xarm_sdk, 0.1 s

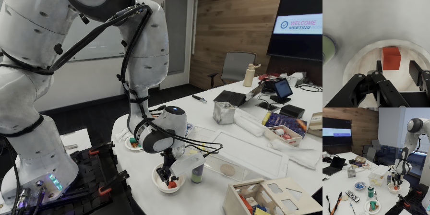R 400 -140 65, -1 0 -100, -100 1 1, 46. Camera 136 -516 652, 45 77 -46, 86 -51 -2
arm.set_servo_cartesian([399.9, -140.0, 65.3, 179.6, -0.1, -90.3])
arm.set_gripper_position(445)

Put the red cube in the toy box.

arm.set_servo_cartesian([404.1, -138.5, 36.4, 179.9, -0.1, -90.3])
arm.set_gripper_position(438)
